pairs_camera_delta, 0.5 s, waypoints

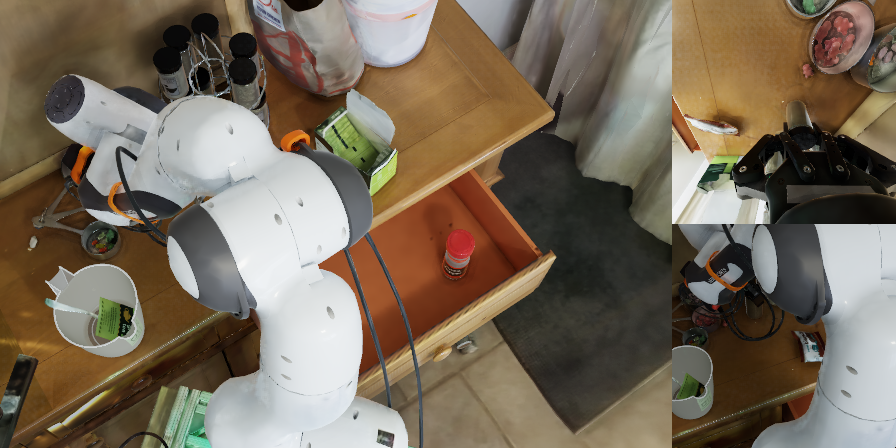R -278 -106 1499, 24 17 96, -71 -64 29, 44. Camera 1384, 0 -42 -91

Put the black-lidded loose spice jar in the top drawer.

position x=+19 y=+5 z=-42 rotation rx=-1.0 ry=-1.3 rz=-1.5 grip=-21
